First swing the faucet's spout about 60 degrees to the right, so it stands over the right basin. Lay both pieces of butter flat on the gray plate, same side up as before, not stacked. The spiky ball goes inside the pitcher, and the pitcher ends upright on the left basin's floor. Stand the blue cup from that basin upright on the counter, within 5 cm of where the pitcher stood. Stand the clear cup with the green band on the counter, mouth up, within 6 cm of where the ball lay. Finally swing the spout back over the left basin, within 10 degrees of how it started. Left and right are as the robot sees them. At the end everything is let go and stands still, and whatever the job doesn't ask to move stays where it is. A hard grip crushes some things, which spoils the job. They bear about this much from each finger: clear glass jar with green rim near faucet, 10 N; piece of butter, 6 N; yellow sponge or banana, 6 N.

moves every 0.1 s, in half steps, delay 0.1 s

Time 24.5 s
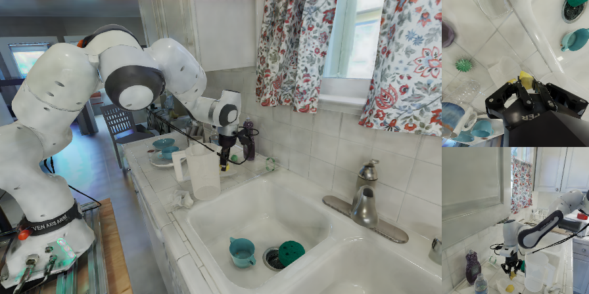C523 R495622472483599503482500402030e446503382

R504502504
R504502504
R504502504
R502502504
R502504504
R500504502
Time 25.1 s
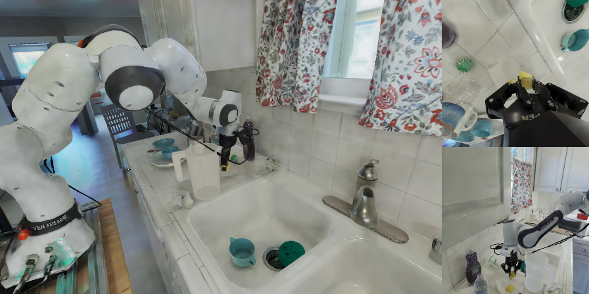C523 R495623472483599503482500402030e447503382

hold
hold
hold
hold
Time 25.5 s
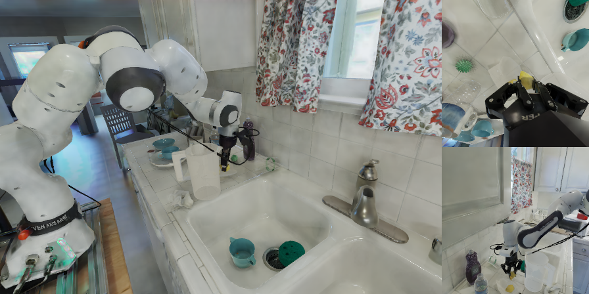C523 R495623473483598504482501402030e447504382

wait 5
R481494519498504500500
R459490541498506500500
R436488558498508500500
R421486565498512500500
R416484560498512498500
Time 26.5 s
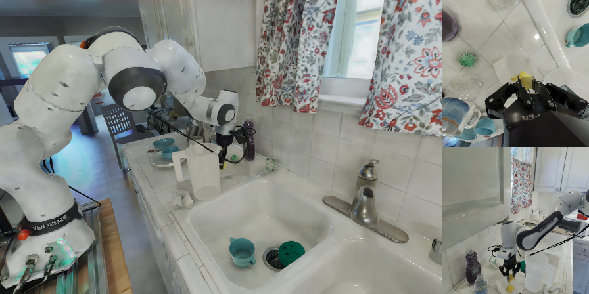C523 R490622479482598504481500402030e446504385

R435488538498512498500
R436486528498512496500
R432486523500514496500
R420486528500514496500
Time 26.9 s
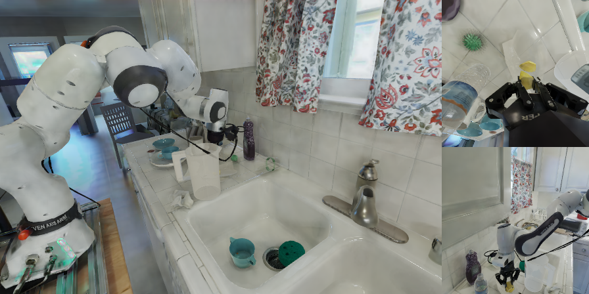C523 R480621487481598503478499402030e445503389

R432488521500512494500
R428488523500512494500
R424488525500514494500
R416488530502516494500
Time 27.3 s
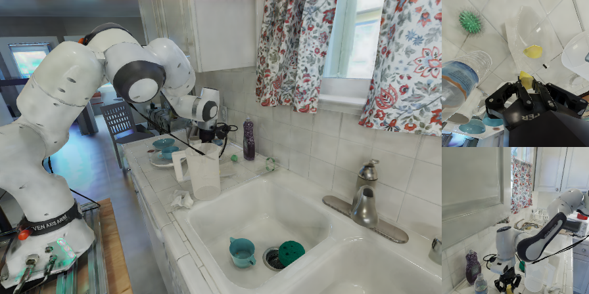C523 R468620494481598503474498403030e443500393

R432488521502512494500
R430488525502512494500
R430488527502514494500
R421490535502516494500
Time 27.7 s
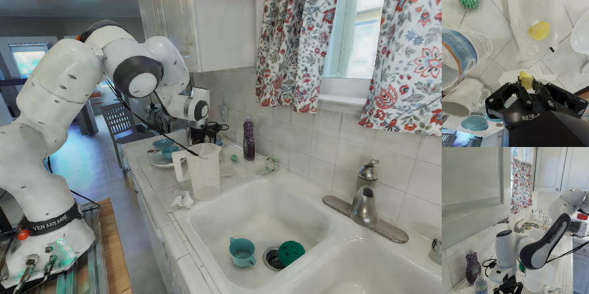C523 R459620499481598504471498404030e441499396

R436490526500512494500
R434490529500512494500
R433490535502514494500
R427492543502516494500
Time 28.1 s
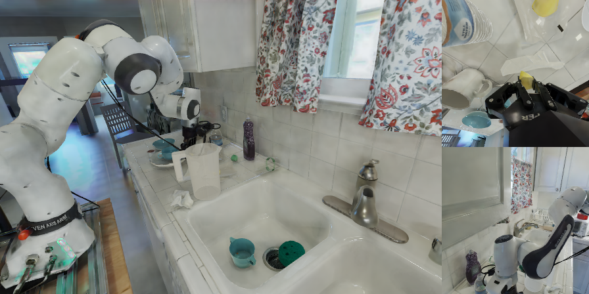C523 R447619506481598504467498406030e438498401

R442494532502514494500
R443498536502512494500
R445502540502514494500
R443506548502514494500
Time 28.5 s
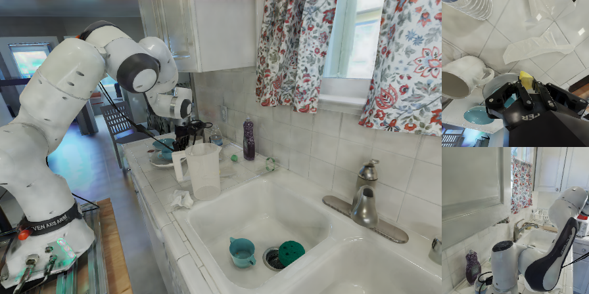C523 R437619512481598505463497407030e436498406

R457504539502512494500
R469518536502512494500
R484532531504510494500
R490540527504510496500
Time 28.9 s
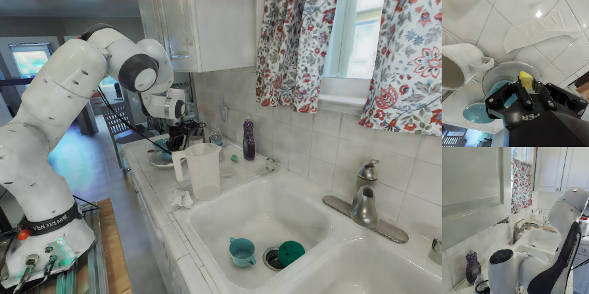C523 R429621517483598504461497408030e434498411

R492540526504508496500
R494540522506508496500
R501538518506506496500
R505534514506506496500
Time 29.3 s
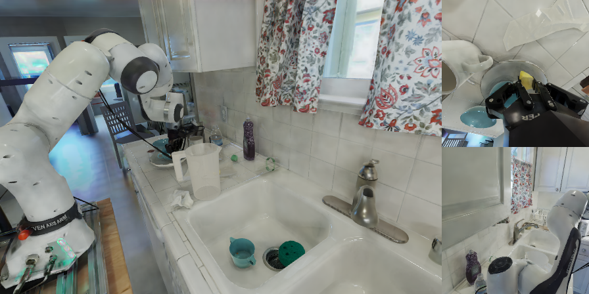C523 R427626519483598504459497409030e433500414

R507530513506506496500
R507528513506506496500
R505526512506506496500
R503526512504504496500
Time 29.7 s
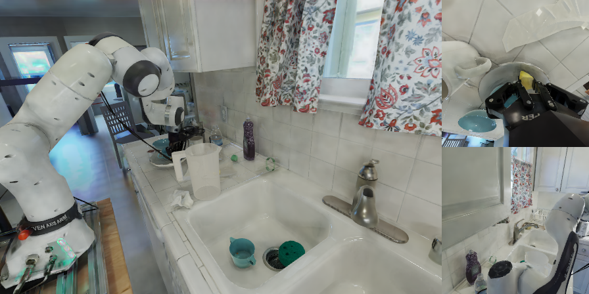C523 R428629519483598504459497409030e434502415

R503522512504504496500
R503516514506504496500
R503510512506504496500
R505508512506504496500
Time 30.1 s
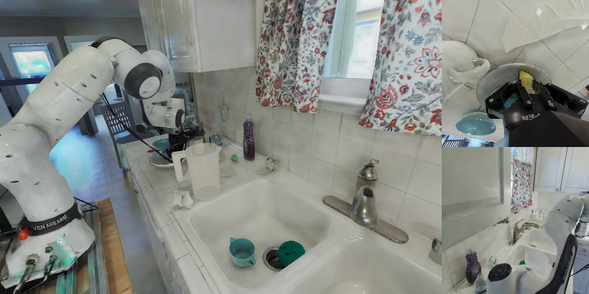C523 R428631519482598504459497409030e434504416

R505506510506504496500
R505506510506504496500
R501506508504504496500
R500506504
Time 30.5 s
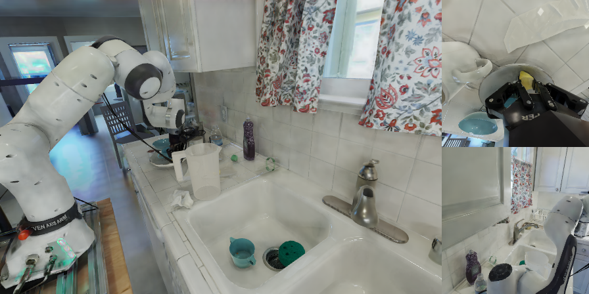C523 R428632521484598507458499409030e434504416

R498504500
hold
R498500496
R498498496
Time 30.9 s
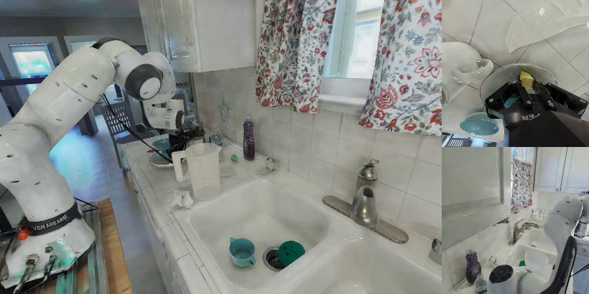C523 R428632521484598507457500410030e434504417

R498498494
R498498494
R498498496
R500498496
R500498496
R500498496
R500498496
R500498496
R500498496
R502498496
R502498496
R502498496
R502498498
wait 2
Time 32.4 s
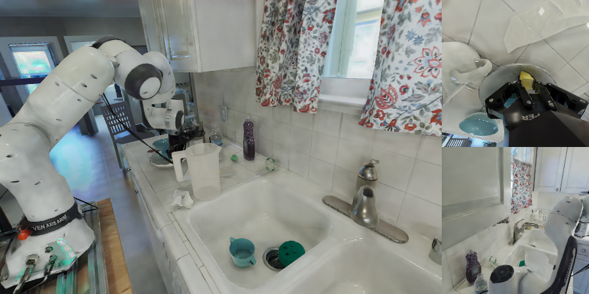C523 R428632520484598507457500410030e434504416

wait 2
R500498500500500500521
R500498500500500500521
R500498500500500500518
R500498500500500500508
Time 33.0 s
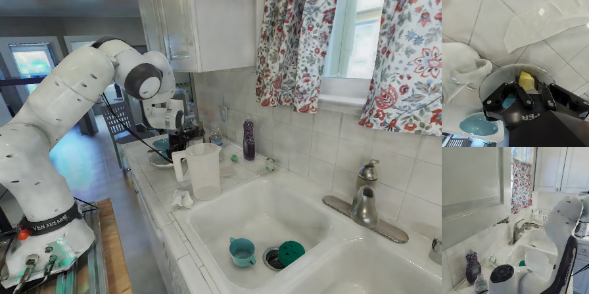C523 R428632520484599507457500410052e434504416

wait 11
R498472500
R498442500
R511410493498508500506
R523390480494514498506
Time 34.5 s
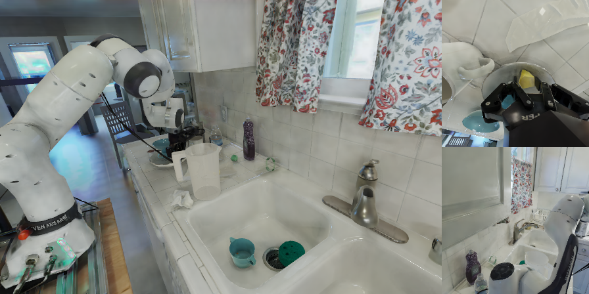C523 R428627522484598509456501410052e433501414

R549414459488526495505
R566446442484536493500
R554478448484532495500
R556498446484536495500
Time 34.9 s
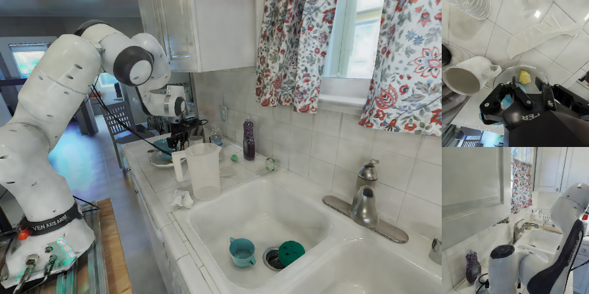C523 R437616517489599507443500418057e430494410

R560504448484540497500
R549504457486534497500
R557500456486536495500
R563498454486538495500
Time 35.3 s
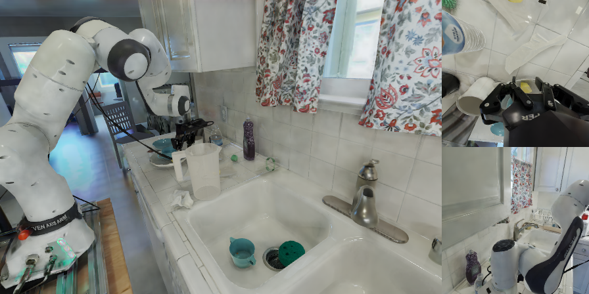C523 R445617511492600504431497428057e430491408

R551496461486532495500
R557496458486536495500
R563494456484540495500
R553496466486534497500
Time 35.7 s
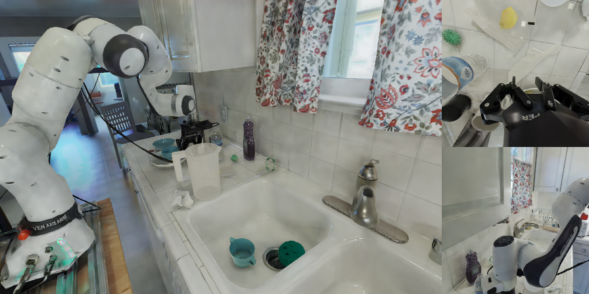C523 R454617504496600500419496442057e429490407

R561496464486536497500
R565496464486540495500
R554498474488532497500
R558498470486536497500
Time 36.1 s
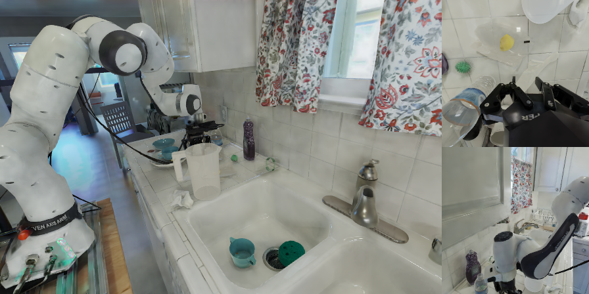C523 R465617497499600495408497460057e429489406

R560498468484538497500
R552498476486534497500
R550498477486532497500
R543500481488530497500
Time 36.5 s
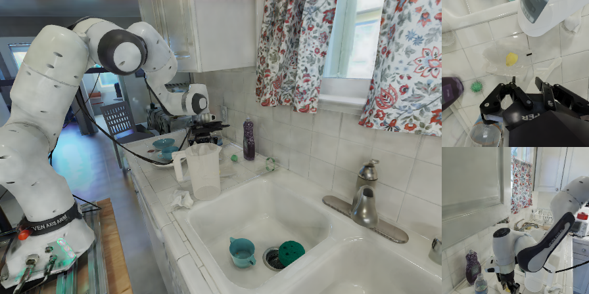C523 R474617491500600491403498477057e429489406

R539502483488528499500
R535504486490524499500
R524504494492516501500
R518506497492514501500
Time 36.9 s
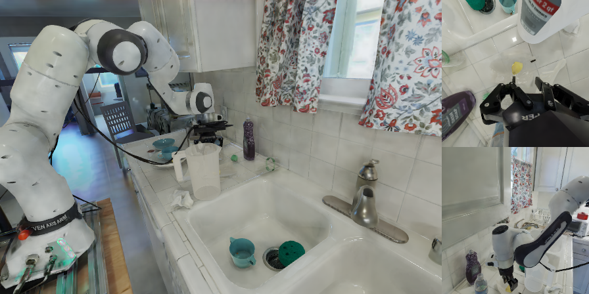C523 R481617487502599487401500489057e429490406

R514508499492512503500
R512510501492512503500
R512510501494510504500
R512512503494510504500
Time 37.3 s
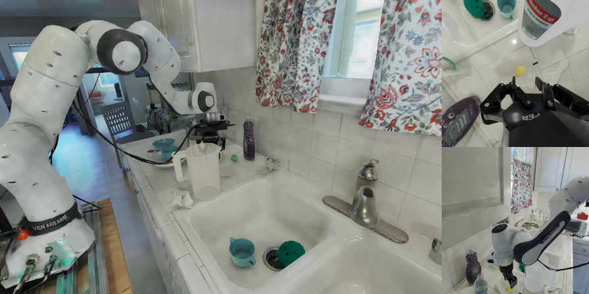C523 R483616485502599485400501495057e429490406

R512514501494510504500
R510514503494510504500
R506514506494506504500
R501514510496504506500
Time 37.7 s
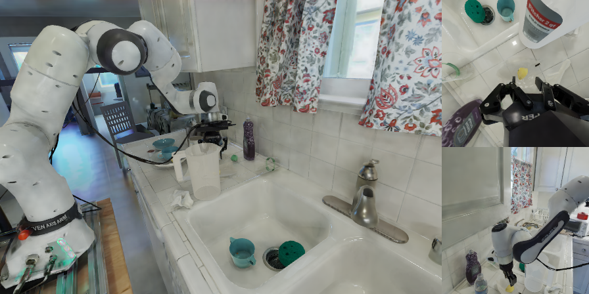C523 R485616484502599484400502499057e429490406

R497514514496502506500
R497516514496502506500
R497516514496502506500
R497516512496502506500
R499514514
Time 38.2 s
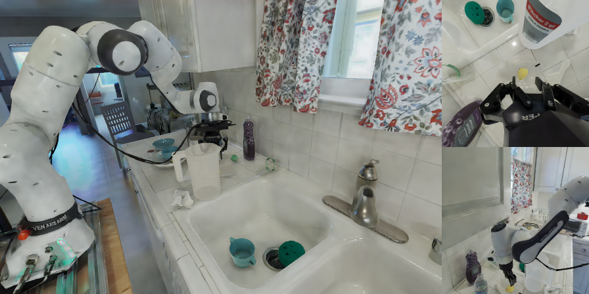C523 R485616484501599483400501500057e430491407

R501510510
R504504506
R504500502
R502496500
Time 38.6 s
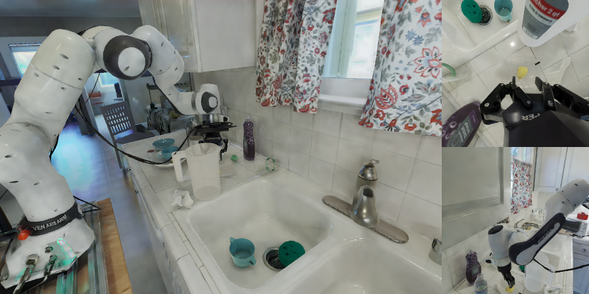C523 R485618485500598482400500500057e431493409

R500494498
R498496498
R496496496
R496496496
R496496496
R496496496
R496496496
R496496496
R496496496
R496498496
R496498496
R496498496
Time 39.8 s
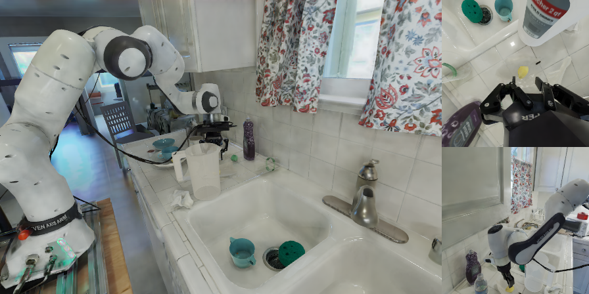C523 R485618486500598482400500501057e431493409

hold
hold
hold
hold
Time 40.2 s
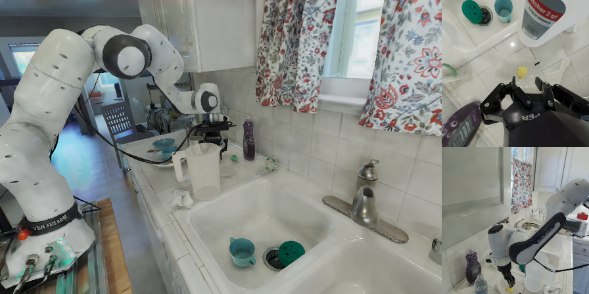C523 R485617485500598482400500500057e431493408

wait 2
R502522496502494500500
R503542490502490500500
R503558488502488500500
R507564492504488498500
R510564499504490498500
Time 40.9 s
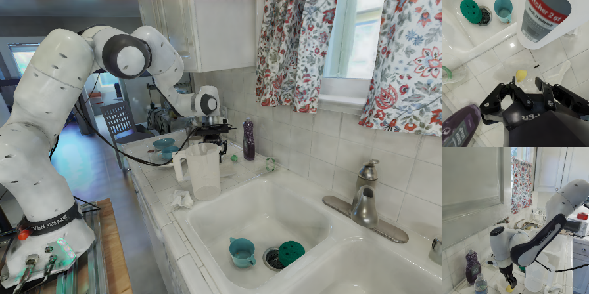C523 R484622482499598481400499498057e431493408

R512556503504490498500
R512548507504492498500
R513542509504492496500
R513538511504494496500
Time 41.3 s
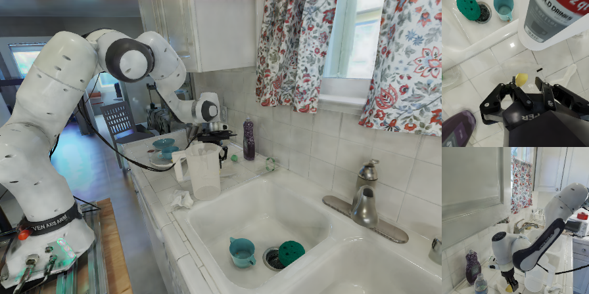C523 R483627481499598481400498496057e433495409

R511536511504494496500
R511536511504494496500
R511536511502496496500
R511532511502496496500
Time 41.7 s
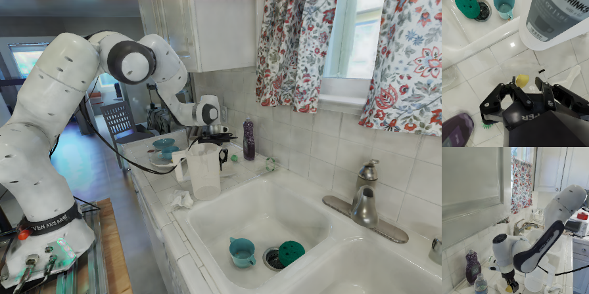C523 R484630480499598482400498495057e433496409

R511526513
R513522515504496496500
R513518517504496496500
R513518515502496496500
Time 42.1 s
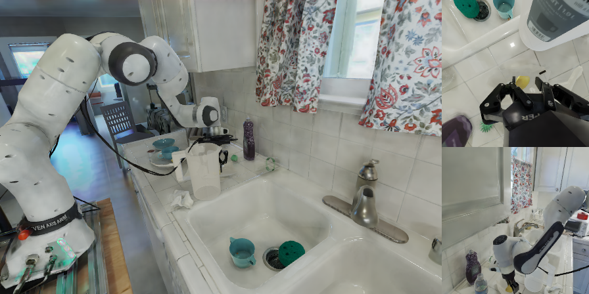C523 R484631480500598482400499494057e434497409

R509516513
R507512511
R507506511
R507502509
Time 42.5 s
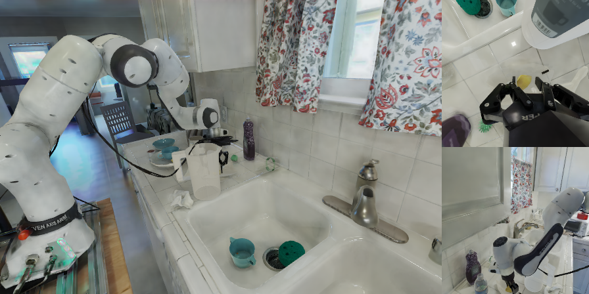C523 R484633481501598482400499493057e435498410

R506498504
hold
hold
R498498496
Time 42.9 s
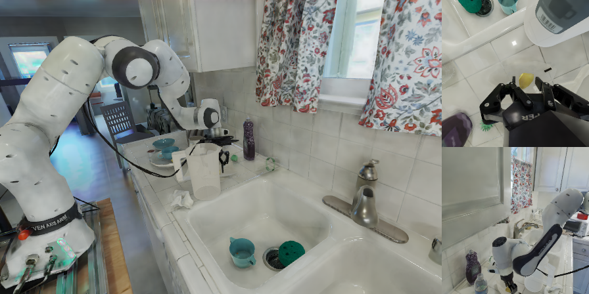C523 R485634482501599483400500493057e435499410

R496498496
R496498496
R496498496
R496498496
R496498496
R498498496
R498498496
R498498496
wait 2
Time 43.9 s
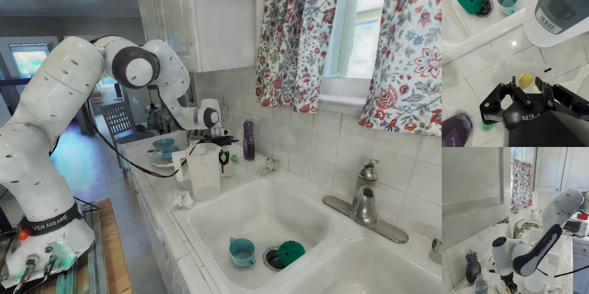C523 R485634482501598483400500493057e435499410

hold
hold
R498498500500500500472
R500498500500500500472
R500498500502500500475
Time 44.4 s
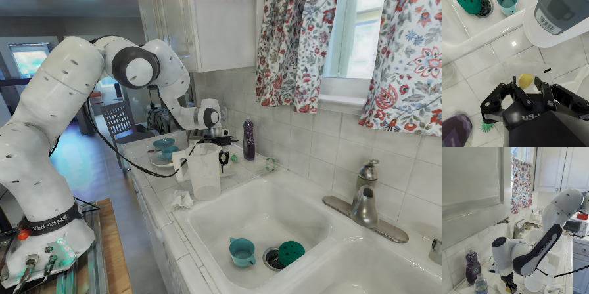C523 R485634482501598482400500493044e435499410

R500498500502500500486
hold
hold
hold
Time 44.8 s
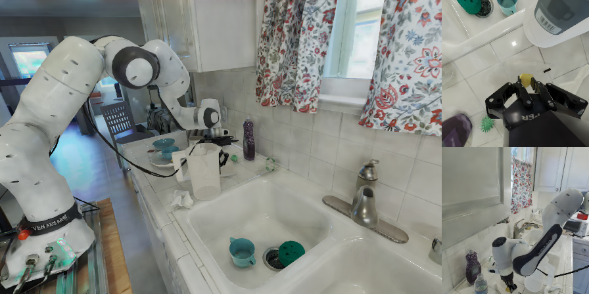C523 R485633482501598482400500493029e435499410

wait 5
R496480500
R494458502
R494438500
R492426497
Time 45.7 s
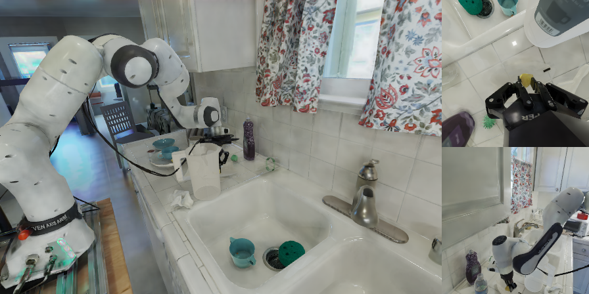C523 R486630483502599484400501494029e434497409

R490444493
R489464489
R487486487496498504500
R487498489496498506500
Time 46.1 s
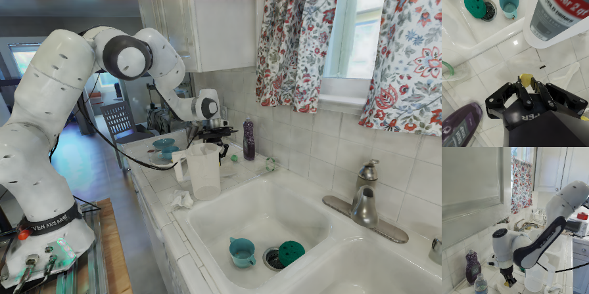C523 R486623483503599485400502494029e432493407

R489502491496498506500
R491500491496498506500
R494500496
hold
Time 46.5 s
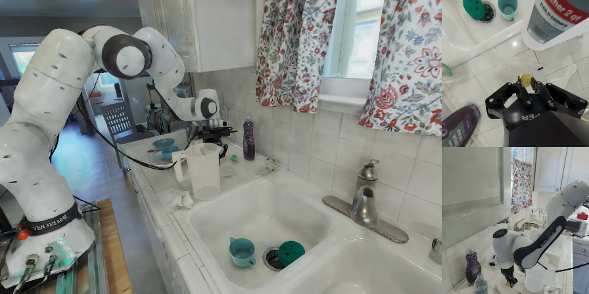C523 R485623481502599483400500494029e431493407

hold
R502498504
R504498504
R504498504
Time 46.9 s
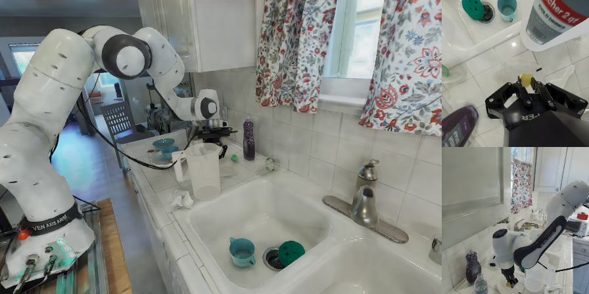C523 R484623481501598482400500493029e431493407

R504498504
R504500502
hold
hold
hold
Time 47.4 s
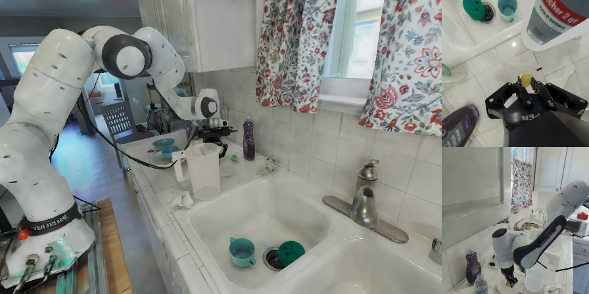C523 R485623482501598483400500493029e431493408

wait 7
R475496514500502500500
R450490527500506500500
R425482537500508500500
R409474540500510498500
R403470535498512496500
R425470517498510496500
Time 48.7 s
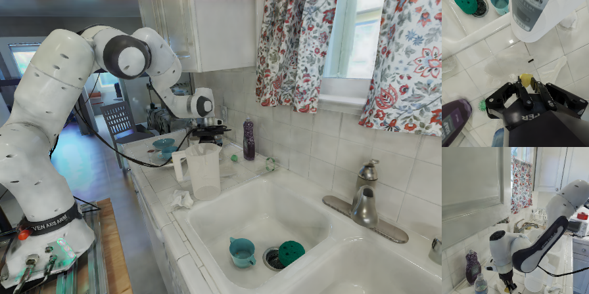C523 R474621490498599484400498495029e429492410

R427468511496512496500
R425468509498512496500
R415470514498514496500
R427474507496512494500
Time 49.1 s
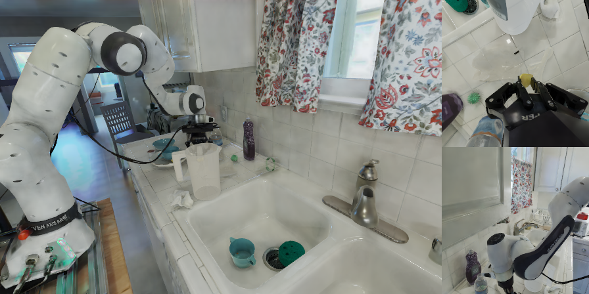C523 R463619495497599484400497499029e426490412

R423476509496512494500
R421478513496512494500
R413478516498512494500
R429480509498510494500
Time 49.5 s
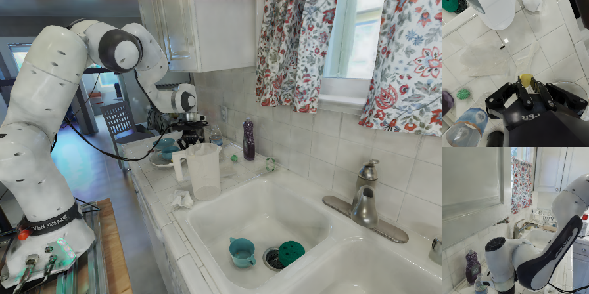C523 R454617499497599484400497503029e422488414

R427482511498512494500
R425486511498512496500
R417488516498514496500
R431490509498512496500
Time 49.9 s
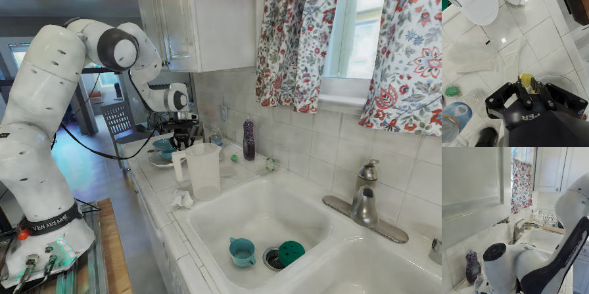C523 R443616504496599484400497506029e419487416

R429494513498512494500
R425498515498512494500
R417502518498512494500
R431502515498512496500
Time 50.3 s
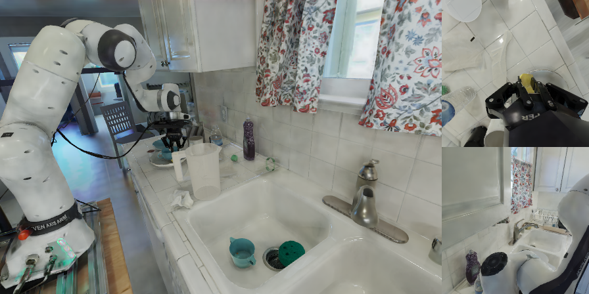C523 R430616509496599483401498510029e416487420

R429510517498512496500
R428516521498512496500
R422522527500514496500
R438520522500512498500
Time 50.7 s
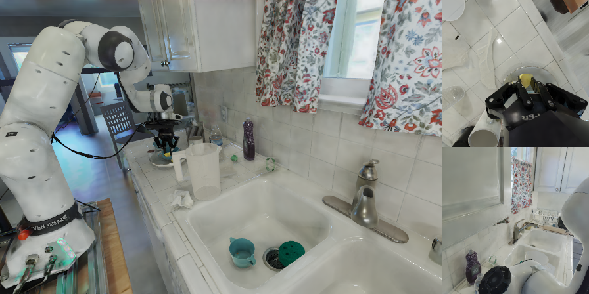C523 R419617512496598482401499514029e413488423

R452532521500510498500
R470542522502510498500
R479550521502508496500
R486548521504508496500
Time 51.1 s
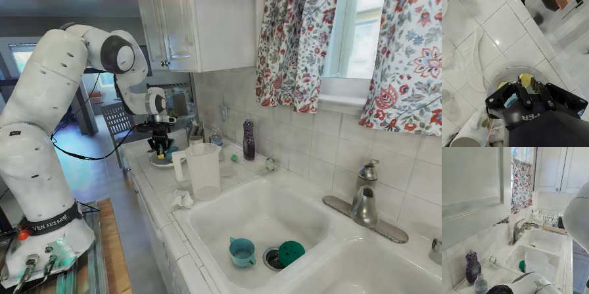C523 R411621513495598481401498517029e412490426

R493546520504506494500
R501540518506504494500
R507534517507504492500
R509530515507504492500
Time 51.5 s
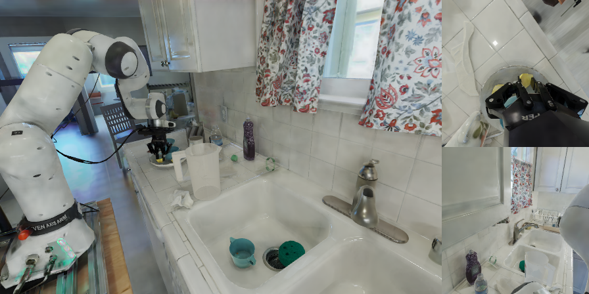C523 R409627514494598481402497518029e412493429

R509528515505504492500
R507526515505504492500
R507528515505502492500
R507524515506502494500
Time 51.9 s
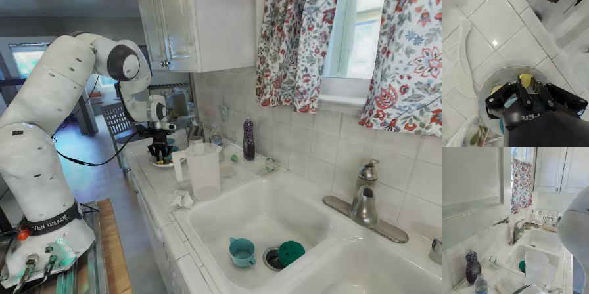C523 R410630514494598480402498518029e413495430

R507518515506502494500
R507512513506504494500
R507508513507502492500
R507506513505502492500
